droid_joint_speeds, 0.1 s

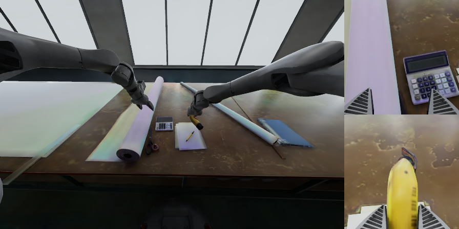R joints 57 -26 -136 -88 149 -1 -39, 735 -138 134, 62 -3 -78, -5 -100 -1, 45. L joints -70 49 128 -92 -137 39 32, 677 218 238, 49 -9 -87, -17 -98 0, 83. Base. Camera 53 27 639, 81 0 -59, 0 -100 0

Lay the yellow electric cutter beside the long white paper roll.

[0.10, -0.54, -0.21, 0.15, -0.17, -0.23, 0.19, 1.00, 0.00, 0.00, 0.00, 0.00, 0.00, 0.00, 0.00, 0.31, 0.000, 0.000, -0.05]
